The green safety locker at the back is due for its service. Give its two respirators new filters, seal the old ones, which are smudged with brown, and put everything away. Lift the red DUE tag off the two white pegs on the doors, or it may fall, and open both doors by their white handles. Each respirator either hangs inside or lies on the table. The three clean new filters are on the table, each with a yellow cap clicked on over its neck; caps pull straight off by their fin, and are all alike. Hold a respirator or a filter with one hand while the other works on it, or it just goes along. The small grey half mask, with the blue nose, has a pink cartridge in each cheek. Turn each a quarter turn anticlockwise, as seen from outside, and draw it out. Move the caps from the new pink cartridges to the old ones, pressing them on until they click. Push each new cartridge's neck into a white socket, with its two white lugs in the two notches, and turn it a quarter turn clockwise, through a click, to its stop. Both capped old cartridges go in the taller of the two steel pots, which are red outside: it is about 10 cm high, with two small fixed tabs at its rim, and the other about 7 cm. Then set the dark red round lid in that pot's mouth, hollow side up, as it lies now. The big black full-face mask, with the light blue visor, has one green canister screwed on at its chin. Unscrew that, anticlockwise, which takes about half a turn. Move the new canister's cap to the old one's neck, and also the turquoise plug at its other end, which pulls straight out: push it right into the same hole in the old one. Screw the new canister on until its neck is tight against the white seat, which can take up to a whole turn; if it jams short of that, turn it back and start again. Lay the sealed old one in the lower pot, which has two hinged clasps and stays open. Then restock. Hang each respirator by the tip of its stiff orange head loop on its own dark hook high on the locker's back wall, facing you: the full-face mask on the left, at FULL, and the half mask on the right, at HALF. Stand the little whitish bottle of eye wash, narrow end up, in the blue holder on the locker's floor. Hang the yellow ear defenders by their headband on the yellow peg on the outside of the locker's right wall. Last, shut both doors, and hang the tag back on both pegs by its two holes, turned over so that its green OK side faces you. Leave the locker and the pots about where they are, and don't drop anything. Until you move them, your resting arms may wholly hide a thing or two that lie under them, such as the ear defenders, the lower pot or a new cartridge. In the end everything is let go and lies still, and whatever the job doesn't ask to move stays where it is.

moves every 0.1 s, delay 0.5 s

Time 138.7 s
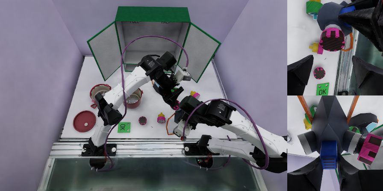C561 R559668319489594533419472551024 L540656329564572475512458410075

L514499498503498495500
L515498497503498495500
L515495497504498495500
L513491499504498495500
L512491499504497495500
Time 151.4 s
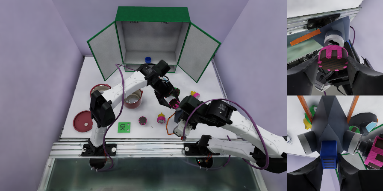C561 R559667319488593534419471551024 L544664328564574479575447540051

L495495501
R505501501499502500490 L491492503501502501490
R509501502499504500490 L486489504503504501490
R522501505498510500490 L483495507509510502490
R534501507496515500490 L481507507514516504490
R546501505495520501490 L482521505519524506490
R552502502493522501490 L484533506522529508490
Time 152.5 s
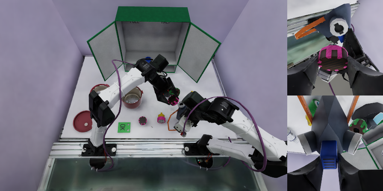C561 R564667322491593535425470559024 L542658330566573481574441532051

R534498479495521507490 L481542512525537511490
R530498478495520508490 L482542511525538512490
R524498477496520509490 L481544509523539513490
R521497478497521510490 L481543509522539513490
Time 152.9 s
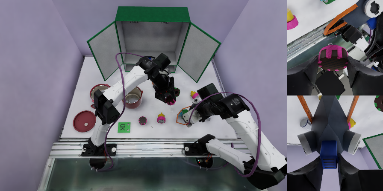C561 R584667324502595532451473583024 L539662333560578482579439493052

R515496479498521510490 L481542511521540513490
R512496481499521511490 L480541512521540514490
R508496486500522512490 L481541513520541514490
R507496489500523513490 L481540512519541514490
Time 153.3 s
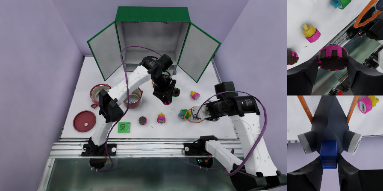C561 R596666320507595529475473593024 L536668336553584485573446459051

R505495495500524514490 L481540512517542515490
R504495500501526514490 L480541512516542516490
R504495506501527514490 L479544511515542517490
R503495511502528514490 L478545510514542518490
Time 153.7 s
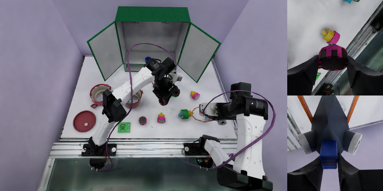C561 R606664314509596527506472596024 L533676339542590487552464423052

R504496517502529515490 L479544511513543517490
R505497523502530514490 L482539514513543515490
R505499530502531514490 L484535514512542514490
R505501537502531513490 L484532514511541514490
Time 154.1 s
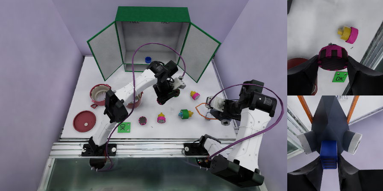C561 R612662313509596526533473591024 L530681342533594491522483404052

R504504542502531512490 L485529512510538514490
R504506545502532512490 L486526511509535513490
R502511549501531511490 L487526509507530512490
R502515550500532510490 L488525508506526511490
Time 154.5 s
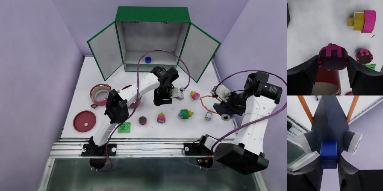C561 R615661318507597522555477580024 L526689343522597491490493401052

R501520550500532509490 L489527506505520510490
R501523549499532508490 L490529504504515509490
R501526547499531507490 L491529502503510508490
R501527546498530506490 L493528502503506506490
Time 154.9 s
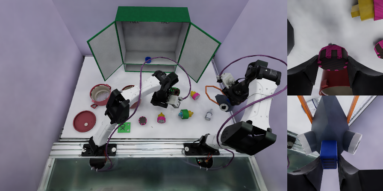C561 R620663332504598519580485558024 L523697346511599495455500411051

R500531544498529505490 L493524502502504506490
R499533542498529504490 L492522501502503506490
R498534538498527504490 L492517501501503506490
R497532534498526504490 L490518499501503507490
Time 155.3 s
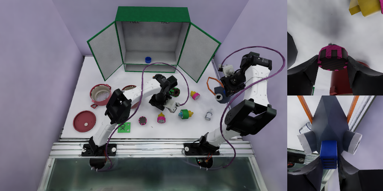C561 R623670348502599515594493533024 L522703348507600496440501420051

R496524526499521503490 L489515498501503507490
R495517519499517502490 L488514498500503508490
R494506509499511502490 L488512498500502508490
R493498503500506502490 L489510498500502508490
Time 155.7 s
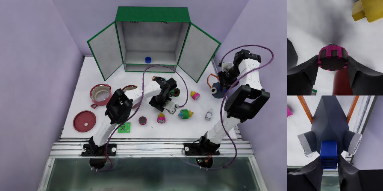C561 R626682363502599512600497507024 L523707349508600498439503421051

R493495499500503502490 L489510498500502508490
R492494497 L490510498500502507490
R492494496 L491510496499502506490
R492494496 L492510496498501505490
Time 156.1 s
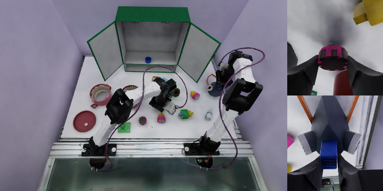C561 R627692372503600509599498487024 L523709349508600498438503421051

R493494496 L493509495498501504490
R493495496 L496506497498500503490
R495495496 L498502498
R497495497
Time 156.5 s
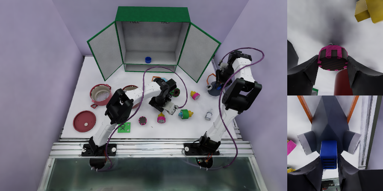C561 R627693373503599510599498483024 L522709350506600500437504422051

R498495498
R499496500
R499496501
R500496501
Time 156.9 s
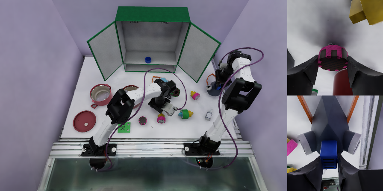C561 R626693373503600509599499483024 L520711349502600499436501423051

R500496501
R500496501
R500497501
hold
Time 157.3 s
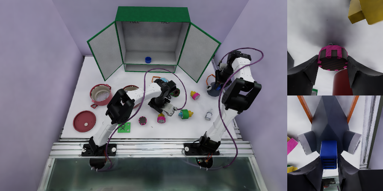C561 R626693372502600508599499483024 L520711349502600499436500423051

hold
hold
hold
R500505499
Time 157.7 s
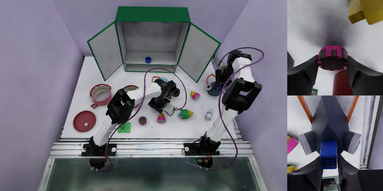C561 R626692372502600508599499483024 L520711349501600499436500423051

R501508500
R501515500500501499490
R501521499
R501523499
R501522499
R502519500501501499490
R502519500
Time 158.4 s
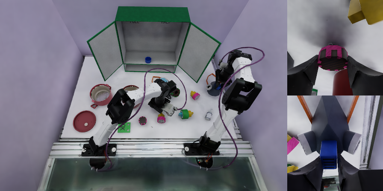C561 R626691372502600509599499483024 L520711349501600499436500423051

R502518499
R502516499
R502516500
R502515498
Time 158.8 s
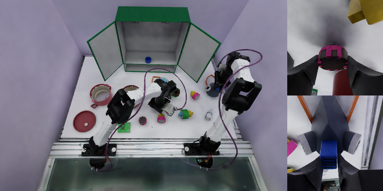C561 R625695372502600509599499483024 L520711349501600499436500423051

R501514497
R501513497
R501512497
R501510497
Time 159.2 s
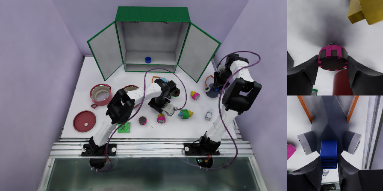C561 R626698373503599510599499483024 L520711349501600499436500423051

R501509497
R501509497
R501510496
R501508496
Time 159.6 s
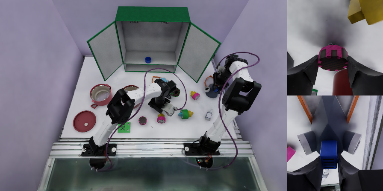C561 R626700373503599511599499483024 L520711349501600499436500423051

R501506497
R501505498
R501505498
R501505498
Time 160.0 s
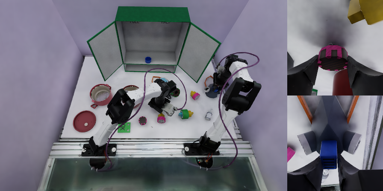C561 R626700373503599511598499483024 L520711349501600499436500423051

R500505498
R500505499
R500505499
R500505499
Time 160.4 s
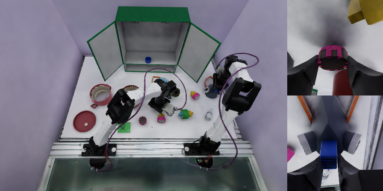C561 R626701372503599511598499483024 L520711349501600499436500423051

R500505499
R500504499
R500504499
R500504499
R500504499
R500504499
R500504499
R499504499
R500504499
R500504499
R500504499
R499504499 L500500500500500500530
R499504499 L500500500500500500530
R500504499 L500501500500500500528
R500504499 L498500502
R500504499 L498499503
R499504499 L497499503
R499504499 L497499502
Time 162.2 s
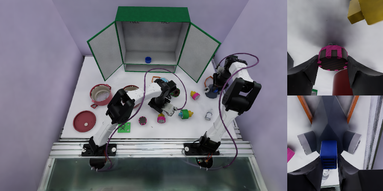C561 R626701372503599511598499482024 L520711348502600498436499423065

R499504499 L497491502
R500504499 L497484502
R500504499 L497469502
R500504499 L498456503
R499504499 L497462502
R500504499 L494467499
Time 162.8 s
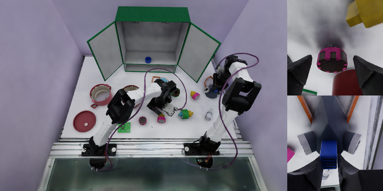C561 R626701372503599511598499482024 L521712348502600497437499423080

R500504499 L491473497
R500504499500500501530 L493477498
R499504499500500501530 L496481500
R499503499499500501528 L495489499
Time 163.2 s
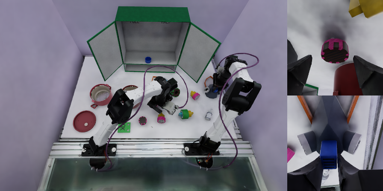C561 R626701372503599511598499482024 L522705349503600498437501423080

R500498501 L496491499
R501493503 L498491501
R501493503 L499491501
R501493503 L499492502
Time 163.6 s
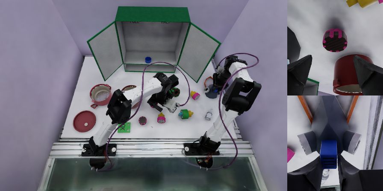C561 R626702372503599511598499482038 L521699349502600498437500423080

R501488502 L497486499502498499500
R500483502 L494480496502496499500
R499472499 L482468496501490499500
R498464495501500499500 L472457497501485499500
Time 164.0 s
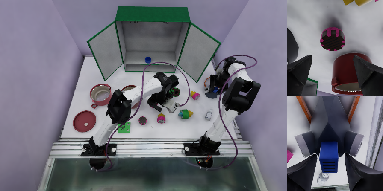C561 R625704371502600509598499482053 L520698348501600497437498423080

R494462490 L462457502501484498500
R490462485 L456463507501484498500
R487461483 L454473509501485499500
R483463478502499499506 L453486510499487501500
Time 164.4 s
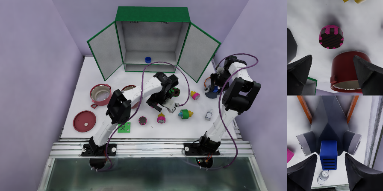C561 R626701373503599510598499482053 L519697348500600497438498422080

R478467474504499499506 L456495511498490502500
R472472469504499499505 L456499514498491502500
R466481464503499499506 L458501515499493501500
R464487465505499499506 L462500515499495500500
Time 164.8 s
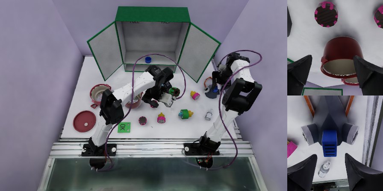C561 R625695371503599510598499482053 L510684349503600500449501414080

R464492465505499499500 L466499514500497500500
R475494477505500499500 L479499509
R476494481507500499506 L485501505
R474497480508500499506 L490502503500501500500
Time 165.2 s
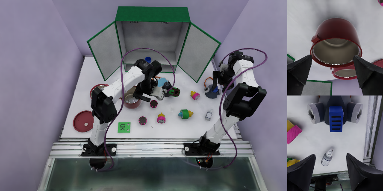C561 R621686365503599512598499482058 L498682354502600499460500408080

R467501472508499499500 L490502504
R474498479507499499500 L492501502
R475496482510500499506 L494500502
R474500482510501499506 L496500500
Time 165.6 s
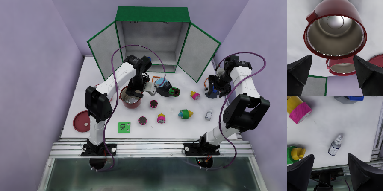C561 R611683354503599514599499484064 L486681359501600499468499405080

R467505474509500499500 L498500499
R475501481508500498500 L498500499
R476500483510501498506 L498500499
R476503482510502498506
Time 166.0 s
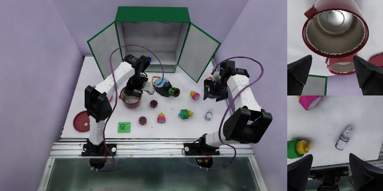C561 R602681346504598521599499485070 L483681360501600498468499405080

R469508475510502497500
R477504482509502498500 L500501502
R479504485510504498500 L501501502
R478506485511505497500 L501501502
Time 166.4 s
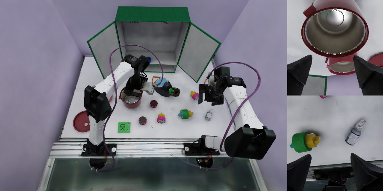C561 R593681339502596528599501487075 L483681360501600498468498405080

R471510479511503497500
R479507484510503497500
R482506487512507498500
R481509487512508497500
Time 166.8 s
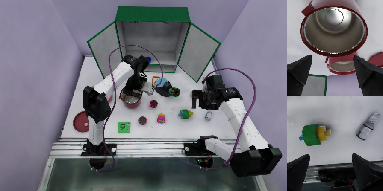C561 R582680331502592538599502490080 L482681359501600498466499406080

R473512481513506496500
R482509488511507497500
R486509490513511497500
R487511491515512497500
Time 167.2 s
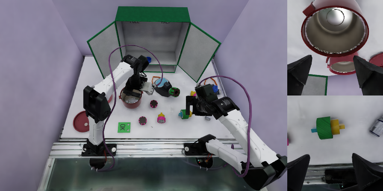C561 R573681325500588547600503494080 L483681360501600499466499406080

R477514484517508495500
R486512490514508496500
R488511496516511496500
R487510498519511498500
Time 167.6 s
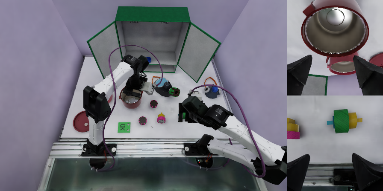C561 R562682318498584555600504498080 L483681360501600499466499406080

R477511493522506497500
R485508497518505498500
R483508503519506499500
R478505506521505502500
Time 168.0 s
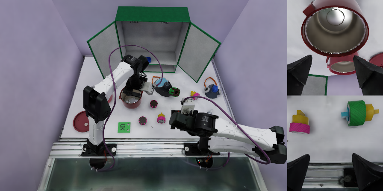C561 R552686311500579562600502498080 L483681360501600499466499406080

R471507503523502501500
R476503503519500501500
R479503509517500503500
R480499513515500506500
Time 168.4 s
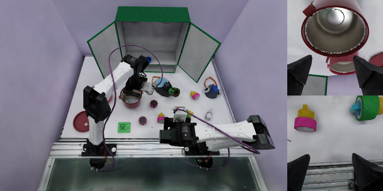C561 R544691307505571570600497495080 L483681360501600499466499406080

R479501513515499504500
R480504511514498502500
R483502510512498502500
R486497508510497503500
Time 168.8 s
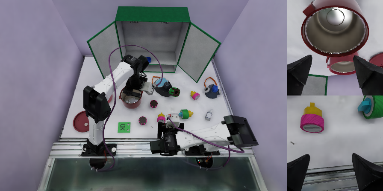C561 R538697305509561579600494492080 L483681360501600499466499406080

R488495508509497503500
R491495509509497502500
R492497510509497500500
R493499511509498499500
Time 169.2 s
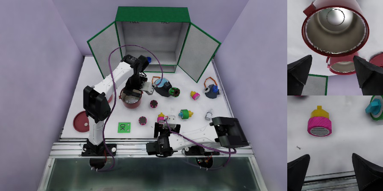C561 R533701307510555583599497490080 L483681360501600499466499406080

R494499512509498499500
R495497511508498499500
R497494510508498500500
R499492510507498499500
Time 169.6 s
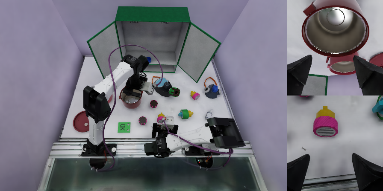C561 R530702308508553584600500491080 L483681360501600499466499406080

R501492510507498498500
R502492509507498497500
R502492509507498497500
R503493508506498497500
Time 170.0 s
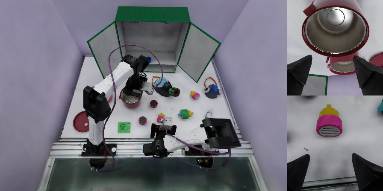C561 R528704308507552585600501491080 L483681360501600499466499406080

R503495506504498497500
R503497504503499497500
R503499501
R503500500
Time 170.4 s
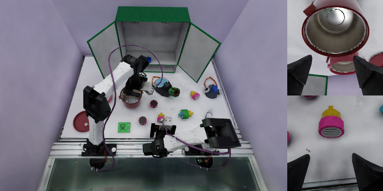C561 R528704309506550586600502491080 L483681360501600499466499406080

R503501499
R503502499
R502502499
R502502499
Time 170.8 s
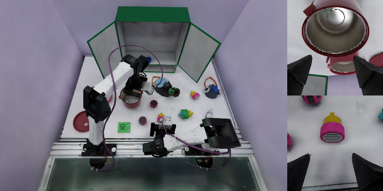C561 R528702311506546588600501493080 L483681360501600499466499406080

R502502499
R501502499
R501502499
hold
